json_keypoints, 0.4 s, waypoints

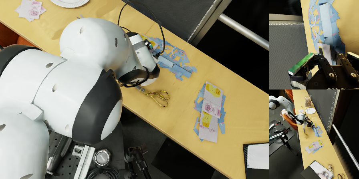R 649 -406 36, 54 -62 -57, -38 43 -82, 29. Camera 156 -197 852, 34 -16 -93, -5 -99 15
{"arm": {"points": [584.0, -332.0, 104.4, 658.3, -416.6, 56.2, 639.8, -395.6, 15.8]}}

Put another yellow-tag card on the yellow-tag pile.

{"arm": {"points": [585.8, -332.2, 102.8, 659.6, -416.6, 53.8, 641.3, -395.6, 14.0]}}
